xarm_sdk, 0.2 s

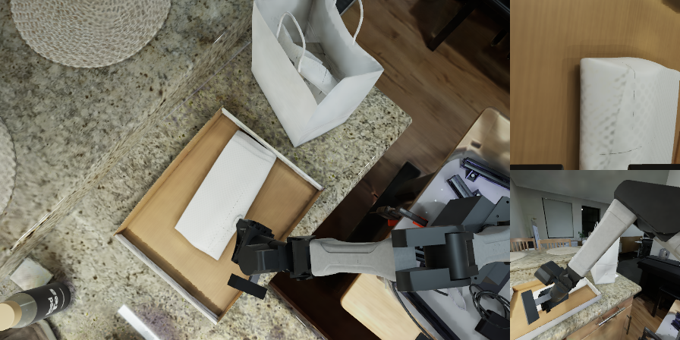R 453 318 38, 59 25 -76, 76 14 64, 8. Camera 422 309 1066, 8 -11 -99, -78 -63 0
arm.set_servo_cartesian([452.9, 317.8, 37.8, 140.2, -6.2, 105.7])
arm.set_gripper_position(87)

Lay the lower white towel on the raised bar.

arm.set_servo_cartesian([446.9, 318.4, 87.0, 128.4, -4.0, 107.3])
arm.set_gripper_position(3)
